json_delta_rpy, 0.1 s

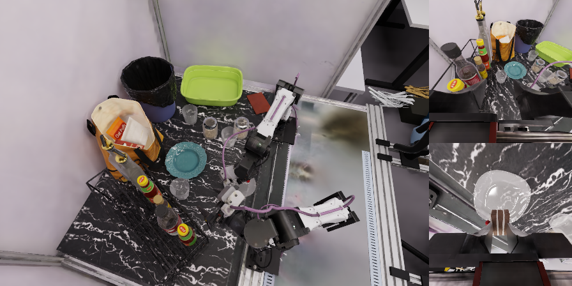R 114 60 75, 16 18 -97, 72 -69 -1, 30. L 213 281 344, 91 -41 -9, -41 -91 1, 69. Camera 142 451 972, 15 -49 -86, -96 -28 0

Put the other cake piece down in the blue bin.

{"right": {"position": {"x": -0.1, "y": -0.1, "z": -0.3}, "grip": 0.27}, "left": {"grip": 0.81}}
